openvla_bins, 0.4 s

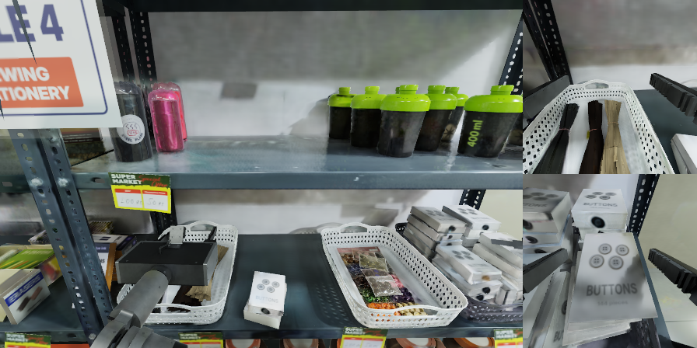R 660 175 585, 1 17 99, 100 -1 -1, 92. L -165 140 561, 4 -19 98, 100 1 -4, 92. Base. Camera 516, -1 -94 -33

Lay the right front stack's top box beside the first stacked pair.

128 132 130 128 128 128 255 128 128 128 128 128 128 255 128 128 128
